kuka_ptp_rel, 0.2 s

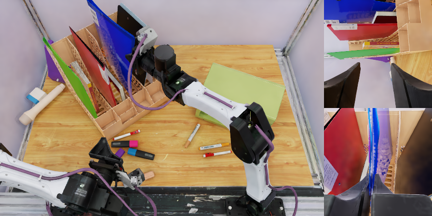R joints 44 116 97 17 -3 5, 446 137 293, 68 73 -4, 73 -68 -8, 6. L joints -104 49 35 -67 -79 2, 144 189 213, 95 -26 -19, -22 -7 -97, 46. Camera -167 7 972, 51 1 -86, 2 -100 -1

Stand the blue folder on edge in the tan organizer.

R: PTP_REL {A1 -0.20, A2 2.40, A3 2.48, A4 -2.57, A5 -0.24, A6 0.25}
R: GRIP(0.0)
L: GRIP(46.0)
